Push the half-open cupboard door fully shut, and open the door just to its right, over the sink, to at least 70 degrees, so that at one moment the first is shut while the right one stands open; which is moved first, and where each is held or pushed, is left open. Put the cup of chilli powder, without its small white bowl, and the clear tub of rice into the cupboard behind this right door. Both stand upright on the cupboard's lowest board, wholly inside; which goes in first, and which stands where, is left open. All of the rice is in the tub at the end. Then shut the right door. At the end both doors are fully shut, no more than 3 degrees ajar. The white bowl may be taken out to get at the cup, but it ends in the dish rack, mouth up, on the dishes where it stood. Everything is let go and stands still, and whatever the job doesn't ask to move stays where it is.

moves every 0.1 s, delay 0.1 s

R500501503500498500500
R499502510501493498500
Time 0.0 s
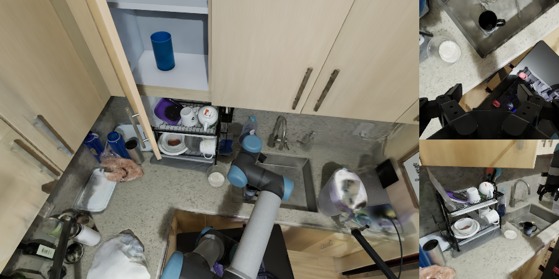C553 R540740370499600499571500429085

R497505521502485496500
R493509536503475493500
R486513551505464490500
R477518565506454487500
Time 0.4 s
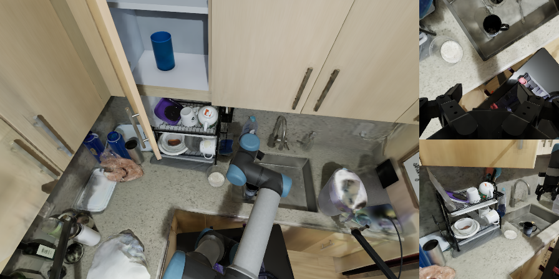C553 R539741374502600501578499437085

R465522577507445485500
R449527586508438482500
R432531591508433480500
R413535591509429478500
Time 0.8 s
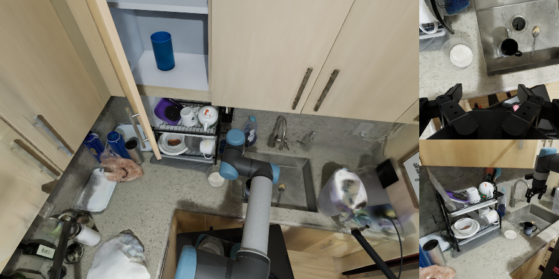C553 R532746391512599510596491475085

R427528569507445483500
R413530564508443482500
R400532557509442480500
R381537552510437478500
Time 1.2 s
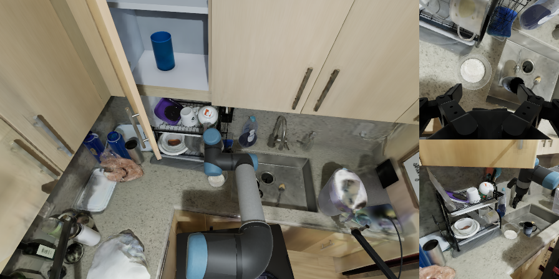C553 R513753410518595525594476524085

R402530538508450482500
R392532529509449481500
R386534518510450480500
R377536509511448479500
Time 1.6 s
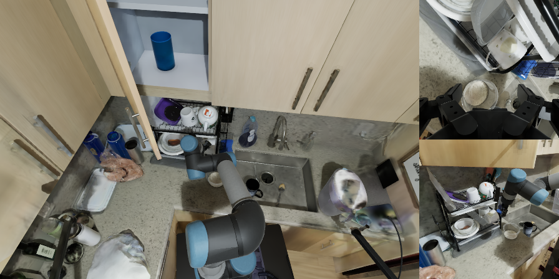C553 R487760420517589541569459560085

R402529503509460483500
R402529495509461484500
R409527489509465485500
R413527485509467486500
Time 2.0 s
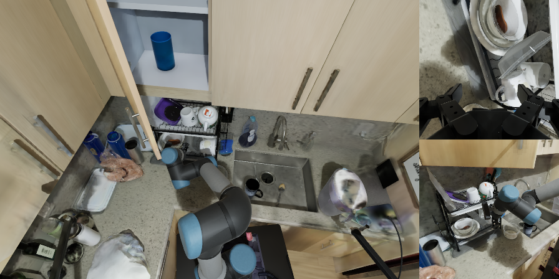C553 R461768421512583555536445576085

R423524483508471487500
R441519484506478490500
R461513488504485493500
R477508492502491496500
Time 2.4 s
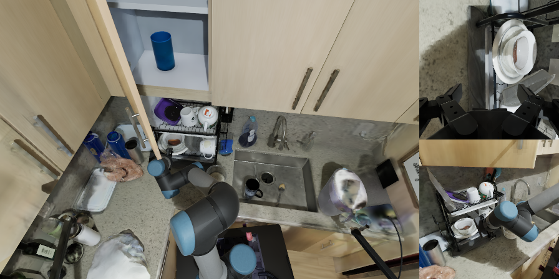C553 R443773417506578562511437577085

R488505496501495498500
R495503498
R498503499
R499502499
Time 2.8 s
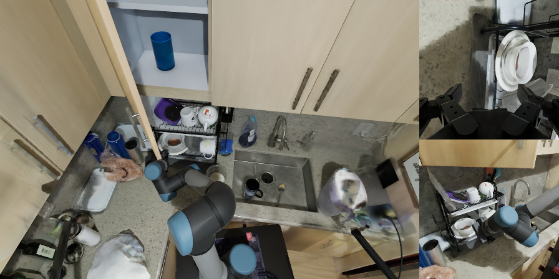C553 R439774416504577564505436577085

R499502499
R500502499
R500502499
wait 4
R501502505501500500460
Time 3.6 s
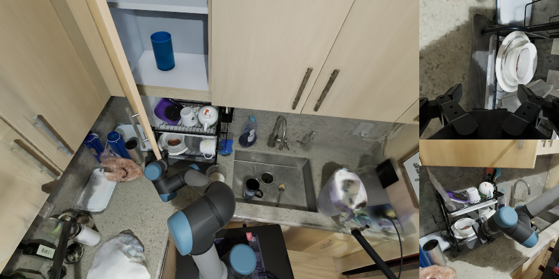C553 R439775416504577564505436577085

R501504511502500499460
R501505517504500499460
R501506521505501499490
R501505525505501500460
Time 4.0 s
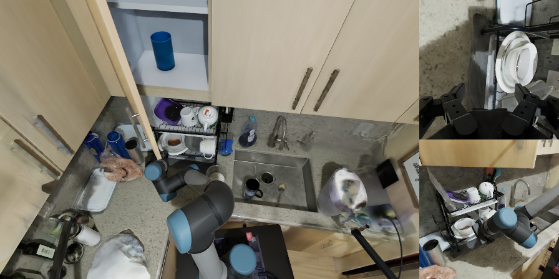C553 R438776417504576565504435576070

R501505526505501500469
R502504524505501500483
R502503524505500500487
R502503524505500500491
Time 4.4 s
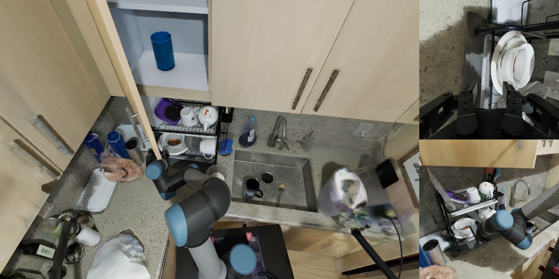C553 R438778422504574567504432574037

R502503525505500499500
R502504527505500499500
R502504527505501499500
R502504528505501500500
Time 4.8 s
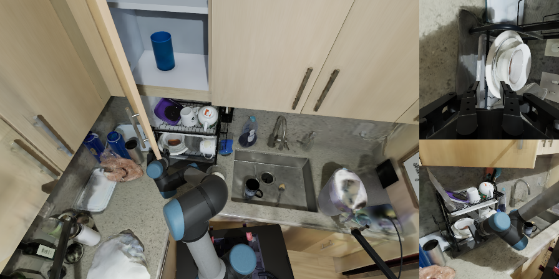C553 R438779427504571570504430571032

R502503524505501500500
R502503524505501500500
R502503524505500500500
R502504526505500499500
